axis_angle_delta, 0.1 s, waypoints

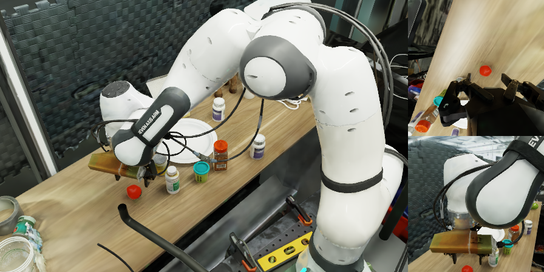R 500 281 81, -2 1 -100, 78 63 -1, 82. Camera -209 529 995, 58 -41 -71, -58 -82 0

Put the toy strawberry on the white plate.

position: 0.6 0.2 0.0; rotation: -0.24 -0.72 0.65 0.7
